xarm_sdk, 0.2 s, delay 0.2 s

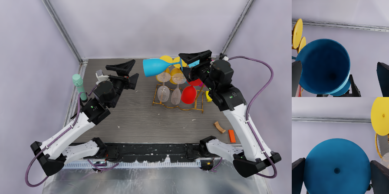R 307 -143 448, 92 37 -16, -8 -20 -98, 75. L 285 79 435, 95 -32 1, 3 11 99, 87. Camera -162 11 973, 49 2 -87, -1 -100 -3
right.set_servo_cartesian([307.5, -143.0, 448.1, -99.0, -9.1, -66.8])
right.set_gripper_position(735)
left.set_servo_cartesian([284.7, 78.7, 434.6, 89.5, 6.3, 71.4])
left.set_gripper_position(850)

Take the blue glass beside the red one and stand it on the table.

right.set_servo_cartesian([321.0, -133.0, 463.3, -93.5, -6.8, -70.3])
right.set_gripper_position(599)
left.set_servo_cartesian([284.7, 78.8, 434.9, 89.5, 6.3, 71.4])
